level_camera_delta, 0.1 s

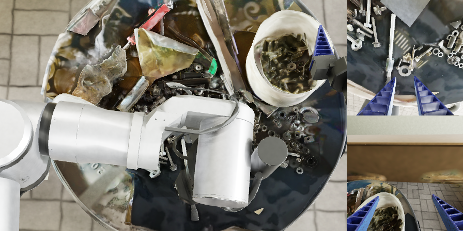R 286 681 327, -6 29 95, 100 0 7, 103. L 66 839 91, 0 100 -1, 95 0 31, 36. Camera 879, 0 97 26, 100 0 0

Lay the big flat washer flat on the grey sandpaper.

L502499495500502500501
